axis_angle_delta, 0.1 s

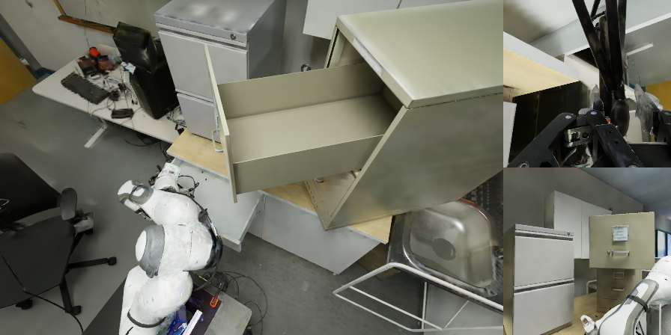R 472 364 97, 43 67 -61, -84 54 0, 33. Camera 102 -346 1116, 49 28 -82, 50 -87 0

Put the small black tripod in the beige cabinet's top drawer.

position: 0.4 0.3 0.5; rotation: 0.86 -0.32 -0.40 0.5; gripper: 0.0
